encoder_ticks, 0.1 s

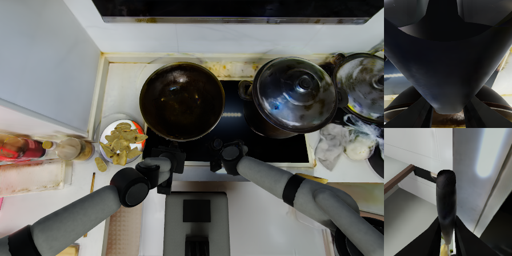R joints -75 15 -104 -74 9 46 -83, 351 -167 80, -47 -40 -79, 86 -3 -50, 14. L joints -82 50 -94 -110 -61 -19 -40, 419 105 174, 43 -7 -90, 15 99 0, 31. Camera 351 39 763, 25 0 -97, 1 -100 0
1194,2222,869,1201,2155,2573,1106,14,1120,2615,974,800,1359,1834,1589,31

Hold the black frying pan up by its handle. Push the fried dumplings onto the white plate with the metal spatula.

1248,2197,862,1250,2131,2566,1127,0,1127,2610,971,804,1354,1841,1585,0
